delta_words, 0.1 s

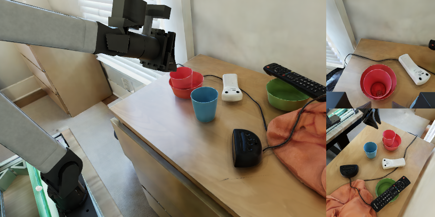R -35 314 571, 53 52 67, 79 0 -62, 36. Camera 460, -10 63 77, 99 16 0

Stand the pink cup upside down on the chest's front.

R right 23 up 17 near 1 tipnear 1 ccw 3 tipleft 3 close 7
